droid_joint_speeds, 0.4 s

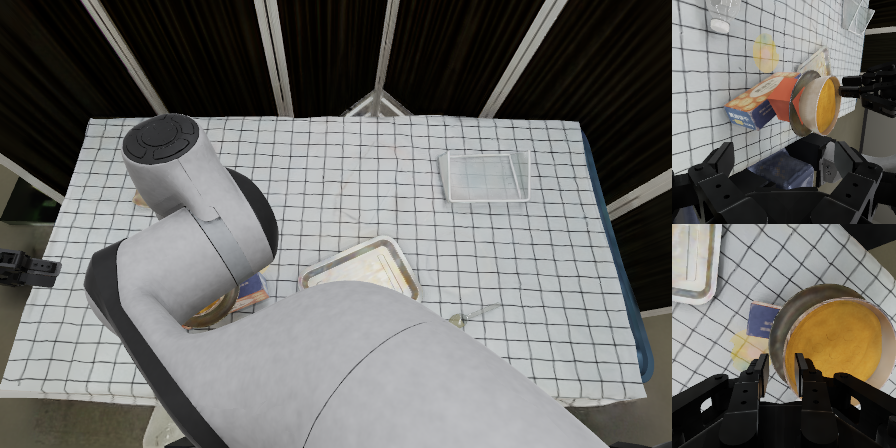R joints 49 10 -3 -117 10 128 138, 389 187 226, -8 11 -99, -59 79 13, 24. L joints 17 4 32 -125 -33 86 13, 348 441 260, 0 -77 -63, 3 -63 77, 85. Camera 219 -12 833, 37 0 -93, 2 -100 1

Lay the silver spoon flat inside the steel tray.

[-0.08, -0.25, -0.11, -0.26, -0.06, -0.03, -0.51, 0.72, 0.00, 0.00, 0.00, 0.00, 0.00, 0.00, 0.00, 0.00]
